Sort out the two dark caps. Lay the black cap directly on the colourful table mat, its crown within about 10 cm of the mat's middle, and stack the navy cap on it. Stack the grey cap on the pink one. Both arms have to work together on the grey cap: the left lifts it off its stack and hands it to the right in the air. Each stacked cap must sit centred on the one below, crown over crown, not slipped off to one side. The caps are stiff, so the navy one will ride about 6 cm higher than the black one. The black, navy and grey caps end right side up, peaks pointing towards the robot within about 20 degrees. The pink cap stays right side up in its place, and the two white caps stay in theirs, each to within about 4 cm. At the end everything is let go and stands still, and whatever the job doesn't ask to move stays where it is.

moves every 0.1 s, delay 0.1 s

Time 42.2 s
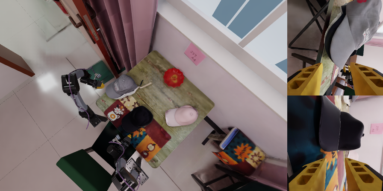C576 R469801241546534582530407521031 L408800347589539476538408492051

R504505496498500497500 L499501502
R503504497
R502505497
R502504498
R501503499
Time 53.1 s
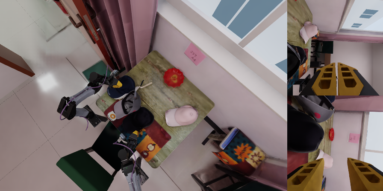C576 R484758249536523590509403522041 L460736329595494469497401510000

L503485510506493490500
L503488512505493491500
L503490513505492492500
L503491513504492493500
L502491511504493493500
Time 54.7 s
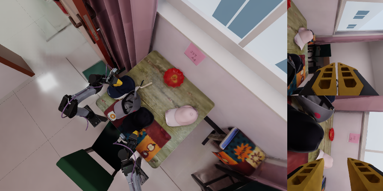C576 R485758249536523590509403522041 L461732332596487474488401504002

R539489492500496499500 L497509487512498509512
R536489492500491498500 L495507482515498510505
R527494495498487497500 L496508482515499510500
R522495497497485497500 L497510483515498511509
R520492499497483498500 L497509484516498511508
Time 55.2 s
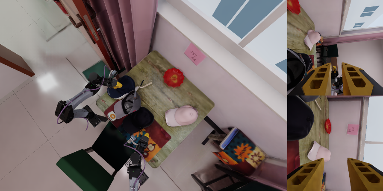C576 R506753245542521588511402518041 L460736328597499477497401490018

R520487499499483498500 L496507482516498511500
R520482500501483498500 L495507479520498512509
R518482501502482497500 L493509476522498513509
R506488504501483498500 L493505481517499510505
R501488504501484497500 L491506479518499510508
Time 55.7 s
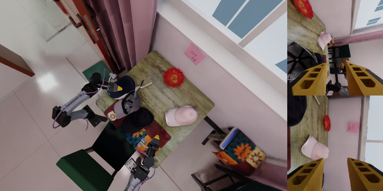C576 R522750241537523590512403520041 L460742323597518483512405471033

R500486504502485496500 L491508477520499511508
R500484502503489496500 L490509469523499513500
R497488503503492496500 L488510466525498513500
R491490504502492496500 L486515466525497514500
R492491504502494496500 L485522467525496515500
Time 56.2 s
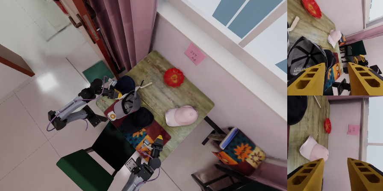C576 R525749241529523593512403521041 L458746312593535491526418449040

R494491503502495496500 L483531467524494517500
R495491503502496496500 L482534470523493518500
R496491502502496497500 L485524484517493513500
R497492502502497497500 L484521489518491512500
R498495501 L484522486520491512500
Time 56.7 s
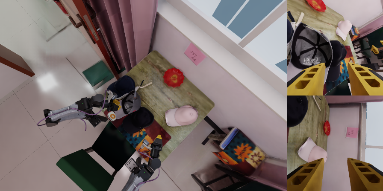C576 R524747242526522594509402520041 L455755297586551503538440430040

L486517485516494510500
L484517486516492510500
L484519489518489511500
L483523479521490513500
L482526480523489514500
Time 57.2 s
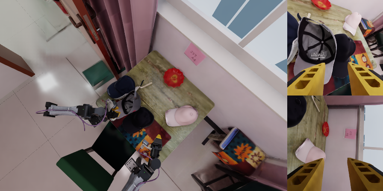C576 R523746242524520595507402519041 L452762285579559516544462419040

L482527488524486514500
L483522491525485513500
L484513493525485511500
L486504492524486508500
L487499494523488507500
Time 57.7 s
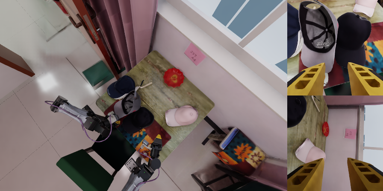C576 R523746242524520595507402519041 L448776272564567539552500415040

L486500495524489508500
L485501495525490510500
L485502494526491511500
L485501497526492511500
L485500500525493511500
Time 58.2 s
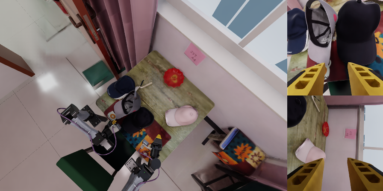C576 R523746242524520595507402519041 L446782263551561560557528423040

L488501507522494509500
L491501511519495508500
L493496513515497506500
L496493514512499504500
L499492515509500503500
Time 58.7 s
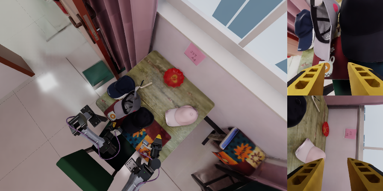C576 R523746242524520595507402519041 L444789262542554573558546433040

L499494516509500503500
L499497516508500503500
L499499517508500504500
L499498515508501504500
L499499514508501504500
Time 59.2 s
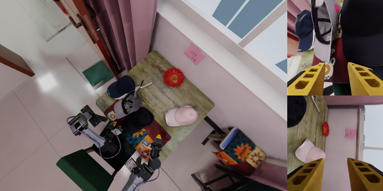C576 R523746242524520595507402519041 L445790264542553574559546434040

L499499514508501504500
L498498513507501504500
L497497512507501504500
L497495511507501504500
L496494510507501504500
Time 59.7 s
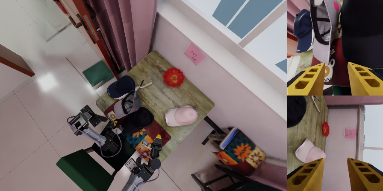C576 R523746242524520595507402519041 L446791265542553574559546434040

L496493510508501504500
L496493511508501504500
L495494510507501504500
L495495509506500505500
L495495507505500504500
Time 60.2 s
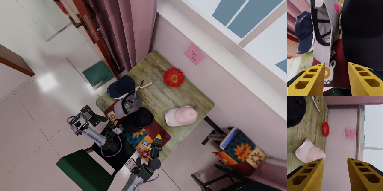C576 R523746242524520595507402519041 L447791266542551575559548435040

L496496505504500503500
L497497502
hold
hold
hold
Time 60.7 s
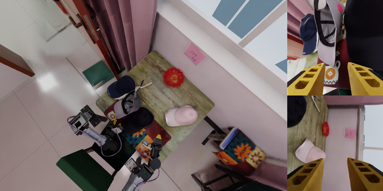C576 R523746242524520595507402519041 L445790268541549577557553437040

L501501498
L501501498
L501501498
L501501498
L501501498
L501501499
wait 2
L501501498
L500505503
L500509507
L500515513
L501518517
L503513513
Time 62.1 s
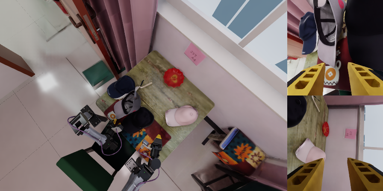C576 R523746242524520595507402519041 L444793270539548578557554438040

L507509510498501498500
L509506508497502497500
L509505510498502498500
L508502508498502497500
L508500506498502497500
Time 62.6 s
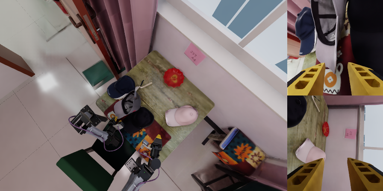C576 R523746242524520595507402519041 L445798275538549579556555439040

L508499505498502496500
L508499507498502496500
L508499507498502496500
L507498506498501496500
L506496503497501496500
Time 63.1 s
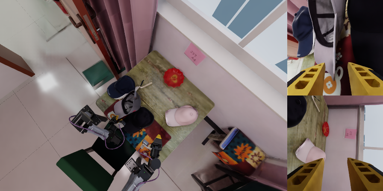C576 R523746242524520595507402519041 L447800278538549578556556438040

L505494502497501496500
L504494501498501496500
L503494501498501496500
L503494501498501496500
L503494501498501496500
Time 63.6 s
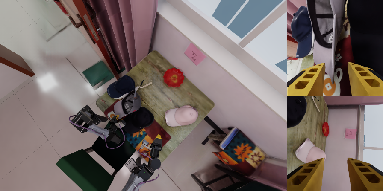C576 R523746242524520595507402519041 L448800278538549578556555438040

L503495501498501497500
L502497501
hold
hold
hold
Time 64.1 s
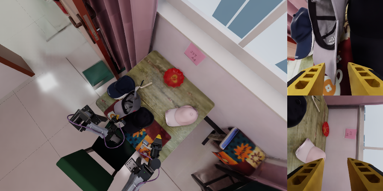C576 R523746242524520595507402519041 L448799278541550577556552436040

hold
L500500500500500500460
L500500500500500500460
L500500500500500500484
L499502499
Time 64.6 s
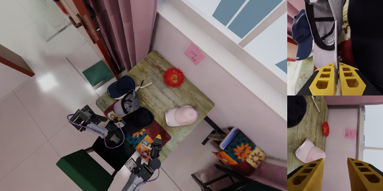C576 R523746242524520595507402519041 L448798279541549577556554437004

L499502499
L499502499
L499502499
L499502499
L499502499
L499502499
L499502499
L500502499
L500502499
L500502499
hold
L500502499
L500502499
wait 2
L500496499
L500490498
L501482498
L501474497
L504464498501501500498
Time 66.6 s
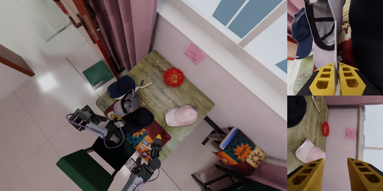C576 R523746242524520595507402519041 L448797278541551576558550436004

L505455502503502500498
L507445507504502498498
L508440512504502498498
L509437515505503497498
L508437516505504498498
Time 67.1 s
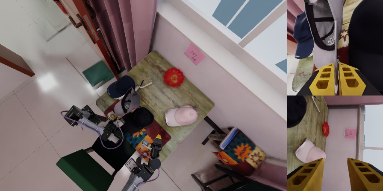C576 R523746242524520595507402519041 L451784277544555571565536433004

L507440515506504499498
L507443514506504500498
L506452513508504501498
L503461512508504502498
L500471510509504504498
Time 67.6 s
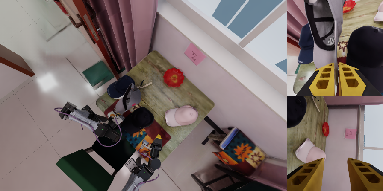C576 R523746242524520595507402519041 L455768280549555568568525431004

L499477508510504504498
L499480507510504504498
L499481507509503504498
L499481507509503504498
L500481507509503503498
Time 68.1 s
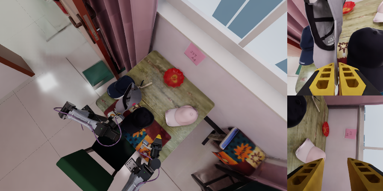C576 R523746242524520595507402519041 L455766280549555568567526431004

L500483507508503502498
L500488507508502501498
L500491506506501501498
L501494503504500500498
L501497501
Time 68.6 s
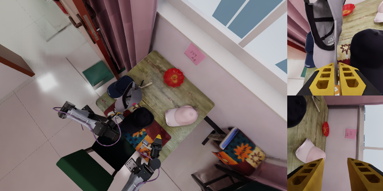C576 R523746242524520595507402519041 L455762282549553570564532430004

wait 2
L501502499
L501502499
L501502499
L501502499
L501502499
L501502499
L501502499
L511499504495501498498
L521495508490502495498
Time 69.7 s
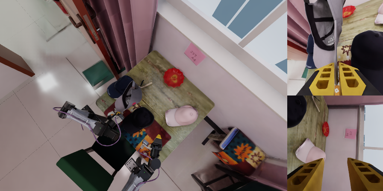C576 R523746242524520595507402519041 L455761283549551571565533431004

L533491512485503492498
L541486509480506489498
L537485502481508489498
L542481498480510487498
L545480498478511485498
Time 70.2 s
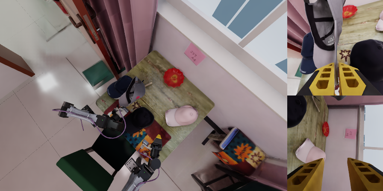C576 R523746242524520595507402519041 L464760291549558565568522430004

L540481497480510486498
L544480496478510484498
L549481494476512484498
L554480495474512482498
L556481495473512481498
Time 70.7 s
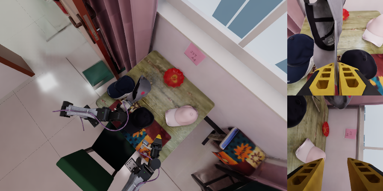C576 R523746242524520595507402519041 L475754297558564550567497426004

L555482491473513481498
L555479489472514480498
L554476488471513478498
L554475488470513477498
L552475487470512476498
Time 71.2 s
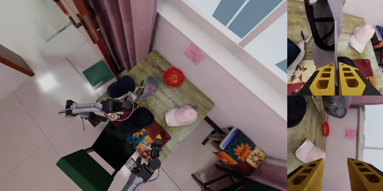C576 R523746242524520595507402519041 L489752301568567529563468429004

L552474487471512476498
L551473487471512475498
L550471488471512475498
L548470488471512474498
L547469488472512474498
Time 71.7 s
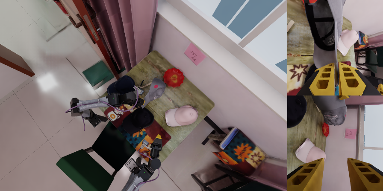C576 R523746242524520595507402519041 L502752303578562508555439443004

R502501509504501503500 L546468488472513473498
R504501517509502505500 L545467488472513473498
R507502529515503508500 L543465489473513472498
R510497535521505509500 L542463490474513472498
R513489539526507509500 L540461490474513471498
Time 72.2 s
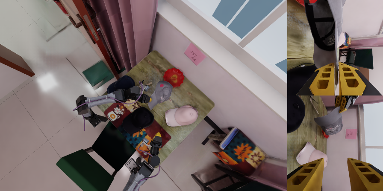C576 R523751248523518596514402515041 L514754305587548490543416467004

R515481539530509508500 L539460491475513471498
R515472538533509507500 L536460491475513471498
R515470537535510507500 L534459491476513472498
R515469535534509507500 L530459491478513472498
R514466533532509506500 L526459491481513474498
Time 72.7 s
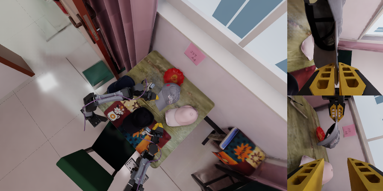C576 R526758265529502596530405492041 L528753307594526478526404497004

R513459522528507502500 L516460489488513477498
R511455518525506500500 L510462489491512479498
R509461516520505499500 L506464489494512481498
R508471519515503500500 L506468489496511482498
R506480518511503500500 L505473490497511483498
